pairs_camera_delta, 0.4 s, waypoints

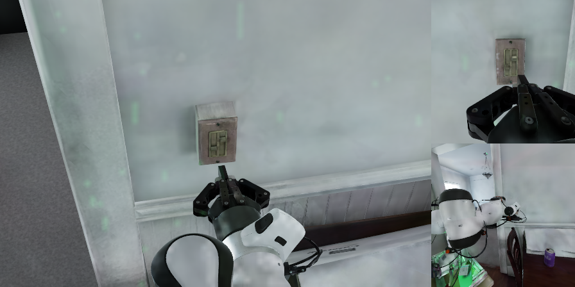R 12 52 982, -19 -60 78, -98 11 -15, 0. Camera 1110, 0 -71 -71

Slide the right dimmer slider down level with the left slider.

position x=+7 y=-63 z=+41 rotation rx=+5.3 ry=+2.1 rz=+0.7 grip=-1
